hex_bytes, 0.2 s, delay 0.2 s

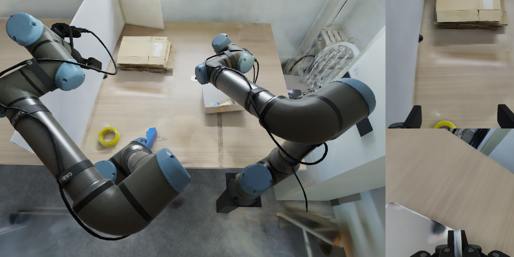R 274 811 692, 52 85 2, 46 -26 -85, 7. L -406 591 575, 0 89 46, 100 1 -2, 87. Camera 1006, 1 88 47, 100 -1 0

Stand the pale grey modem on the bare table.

805801819800800800FF5800800800800800800017
